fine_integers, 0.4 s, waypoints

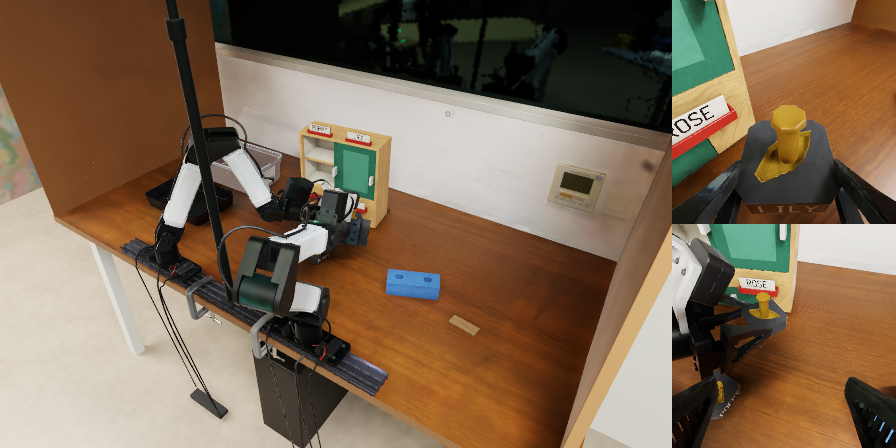R 280 -176 163, 84 23 -50, 26 -96 1, 92. L 390 -98 93, 73 -59 -36, -63 -78 0, 60. Camera -598 -742 901, 67 47 -57, 57 -82 -1
28020,-17597,16266,-25885,-3537,-15030,9205,38994,-9774,9275,21797,-7788,15054,6022

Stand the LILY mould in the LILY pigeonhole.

28024,-17605,16267,-25883,-3521,-15029,9240,36192,3678,14899,24607,-1606,18131,1925
